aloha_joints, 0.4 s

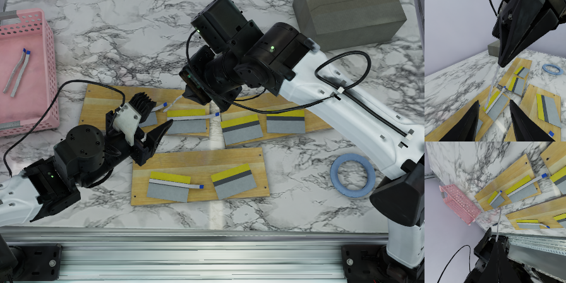R joints 49 121 120 -58 -19 90, 305 25 211, 9 57 -82, -57 -65 -51, 1. L joints -51 82 32 33 -6 -1, 274 84 168, 68 -67 -29, -71 -70 -3, 49. Camera 8 -10 849, 30 -1 -95, 0 -100 1
[-0.896, 1.437, 0.556, 0.577, -0.105, -0.009, 0.52, 0.851, 2.111, 2.091, -1.021, -0.324, 1.567, 0.01]

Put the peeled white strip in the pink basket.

[-0.896, 1.444, 0.558, 0.568, -0.096, -0.016, 0.52, 0.851, 2.111, 2.091, -1.019, -0.324, 1.567, 0.00]
